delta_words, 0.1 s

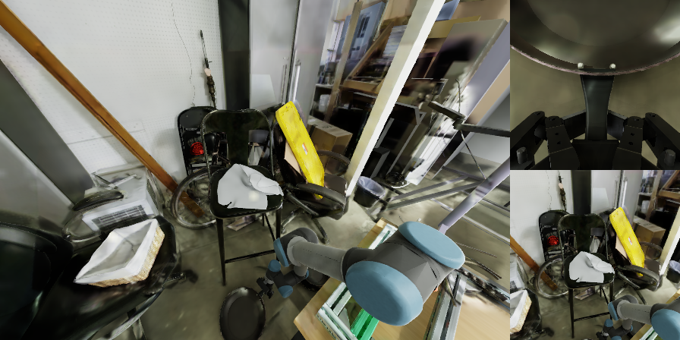R 88 1358 438, -20 96 -18, -67 0 74, 1. Camera 1396, 1 57 82, 100 -2 0

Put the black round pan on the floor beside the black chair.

R tipaway 0 open 40
